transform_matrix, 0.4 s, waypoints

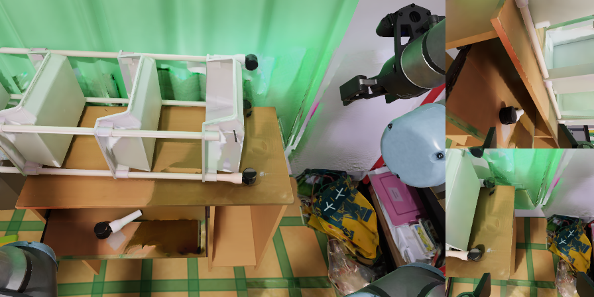R 376 -360 412, 46 0 -89, 1 -100 1, 88. L 241 464 45, 70 -63 -34, 15 -34 93, 65. Camera -56 -12 847, 60 -9 -80, -9 -100 4
right matrix: 0.888 0.008 0.459 0.376 0.011 -1.000 -0.004 -0.360 0.459 0.009 -0.888 0.412; gripper: 0.088
left matrix: 0.702 0.145 0.697 0.241 0.697 -0.343 -0.630 0.464 0.148 0.928 -0.342 0.045; gripper: 0.065

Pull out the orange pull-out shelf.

left matrix: 0.657 0.129 0.743 0.249 0.754 -0.114 -0.647 0.452 0.001 0.985 -0.172 -0.108; gripper: 0.064
